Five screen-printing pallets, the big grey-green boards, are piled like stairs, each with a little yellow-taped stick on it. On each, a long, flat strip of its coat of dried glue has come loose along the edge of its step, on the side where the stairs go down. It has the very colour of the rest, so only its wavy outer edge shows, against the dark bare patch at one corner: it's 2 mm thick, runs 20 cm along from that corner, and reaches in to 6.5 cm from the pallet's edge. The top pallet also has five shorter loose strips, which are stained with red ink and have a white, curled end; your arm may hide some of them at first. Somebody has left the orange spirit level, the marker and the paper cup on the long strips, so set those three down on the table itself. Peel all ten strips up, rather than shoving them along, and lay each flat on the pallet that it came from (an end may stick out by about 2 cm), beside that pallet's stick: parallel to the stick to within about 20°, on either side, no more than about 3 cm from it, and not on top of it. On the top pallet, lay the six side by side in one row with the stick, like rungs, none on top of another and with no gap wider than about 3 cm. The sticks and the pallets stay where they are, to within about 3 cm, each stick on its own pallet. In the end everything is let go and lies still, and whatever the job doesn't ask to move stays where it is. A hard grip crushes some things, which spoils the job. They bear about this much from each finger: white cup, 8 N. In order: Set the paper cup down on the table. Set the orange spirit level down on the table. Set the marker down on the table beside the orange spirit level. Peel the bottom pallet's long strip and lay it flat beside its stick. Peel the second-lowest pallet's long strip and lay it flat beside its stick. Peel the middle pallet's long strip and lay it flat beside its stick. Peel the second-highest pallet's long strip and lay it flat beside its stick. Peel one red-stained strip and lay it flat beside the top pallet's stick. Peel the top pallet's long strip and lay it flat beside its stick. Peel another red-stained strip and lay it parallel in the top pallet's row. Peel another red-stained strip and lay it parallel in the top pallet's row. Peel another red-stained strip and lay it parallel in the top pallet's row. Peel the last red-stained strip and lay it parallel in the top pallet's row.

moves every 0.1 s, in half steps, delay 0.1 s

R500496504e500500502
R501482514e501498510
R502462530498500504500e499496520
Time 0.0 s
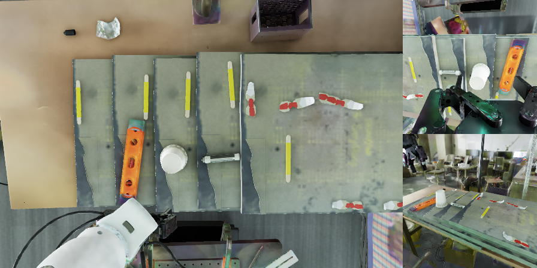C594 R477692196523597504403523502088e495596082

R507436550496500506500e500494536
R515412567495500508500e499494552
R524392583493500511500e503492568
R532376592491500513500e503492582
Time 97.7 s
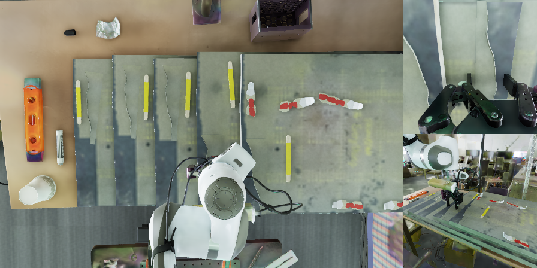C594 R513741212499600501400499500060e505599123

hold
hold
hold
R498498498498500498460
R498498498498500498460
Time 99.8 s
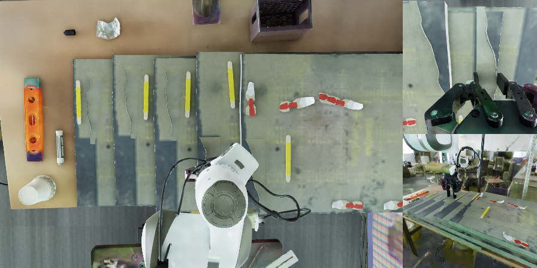C594 R512724213500600499400500499038e504596112

R506494498
R506496498
R504498500
hold
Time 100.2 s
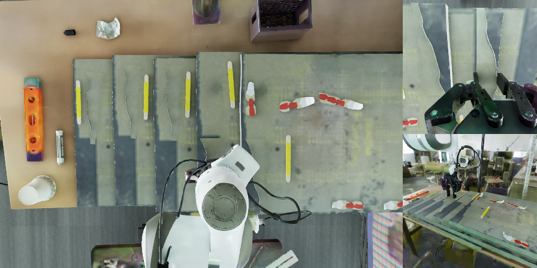C594 R512723212500600500400500500038e504596111

hold
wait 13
R502504530
R502504558
R504504586
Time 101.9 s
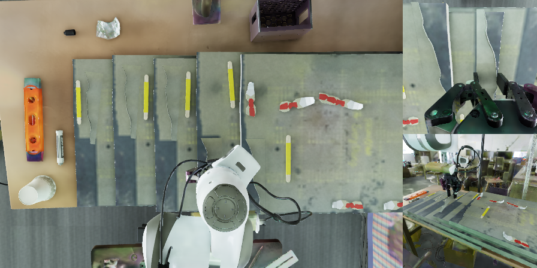C594 R512723213500600501400500500038e504596112

R503504604498498502490
R501506608
R499508608494498502490
R497508608494498502490
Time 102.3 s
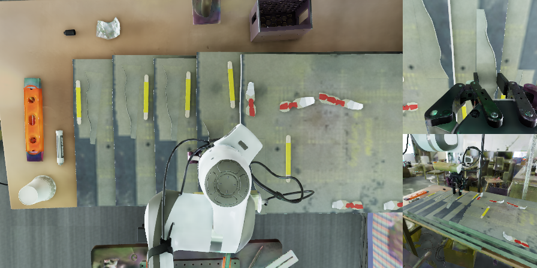C594 R514724226501600503400501500038e504599121

R497506604492496503490
R495504605492496503490
R493504607492496503490
R491504605494498502490
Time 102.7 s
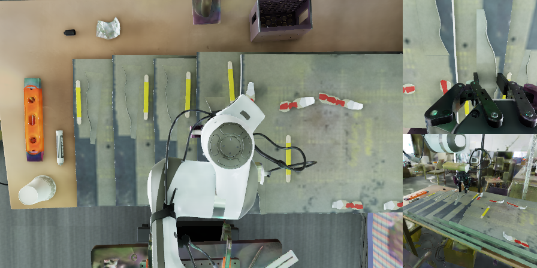C594 R515724240501600503400501499038e505604133

R491510605494498502490
R491516603492498503490
R489516581492498503490
R488532563492498503490
